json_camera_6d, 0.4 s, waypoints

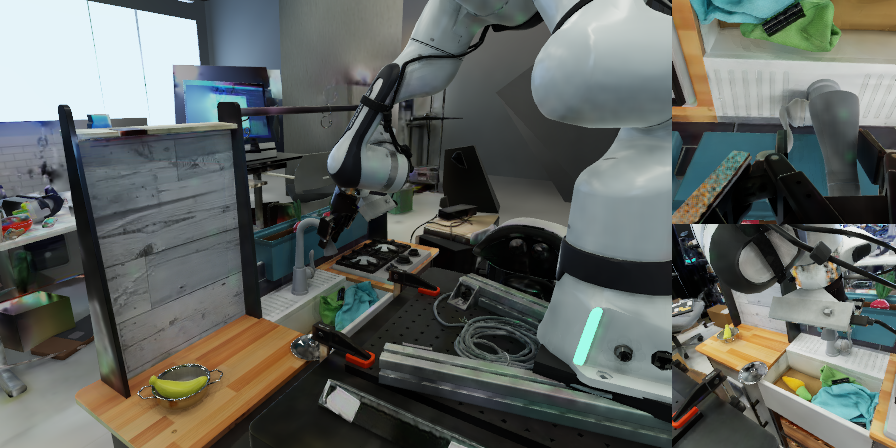R -20 47 1070, -35 80 48, -53 25 -81, 51. Camera 509, 0 -96 -29
{"arm": {"position": [-0.020, 0.047, 1.070], "rotation": [0.771, 0.539, -0.339, -0.531, 0.250, -0.810], "gripper": 0.051}}

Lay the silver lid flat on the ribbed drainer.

{"arm": {"position": [0.032, 0.056, 1.036], "rotation": [0.777, 0.472, -0.417, -0.567, 0.237, -0.789], "gripper": 0.051}}
